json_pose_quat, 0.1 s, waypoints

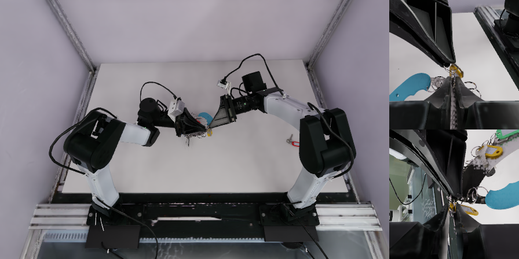R 293 -47 177, -12 95 -28, 56 -17 -81, 3. L 280 -5 168, -14 -99 4, -99 14 2, 2. Camera -115 -1 853, 49 3 -87, 0 -100 -3
{"right": {"position": [0.293, -0.047, 0.177], "rotation": [0.585, -0.753, -0.271, -0.129], "gripper": 0.003}, "left": {"position": [0.280, -0.005, 0.168], "rotation": [0.550, 0.461, -0.516, 0.468], "gripper": 0.002}}

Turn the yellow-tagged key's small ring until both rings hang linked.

{"right": {"position": [0.294, -0.046, 0.179], "rotation": [0.586, -0.754, -0.259, -0.142], "gripper": 0.000}, "left": {"position": [0.279, -0.004, 0.166], "rotation": [0.552, 0.460, -0.516, 0.467], "gripper": 0.000}}
